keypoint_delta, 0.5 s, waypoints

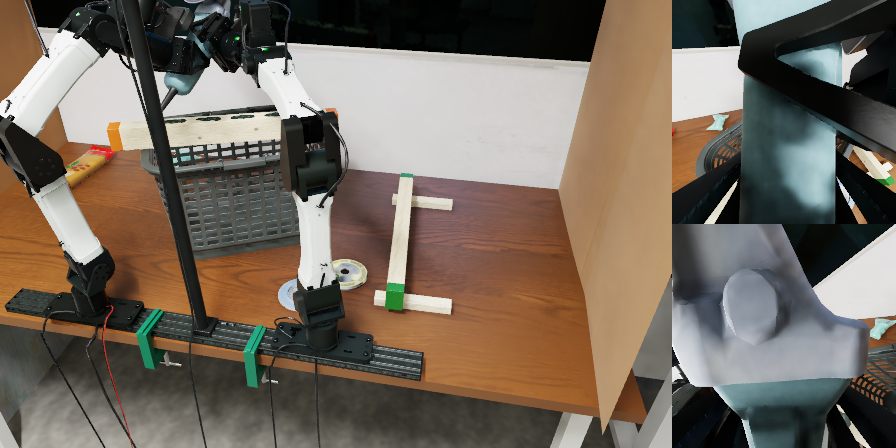R -286 343 1213, -80 2 60, 34 84 43, 62. L -298 381 1170, 47 48 74, 86 -8 -50, 56. Camera 853, 0 56 83, 100 -1 0

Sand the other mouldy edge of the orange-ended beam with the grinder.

R506487490517526522487459487 L498501494530498479473502516
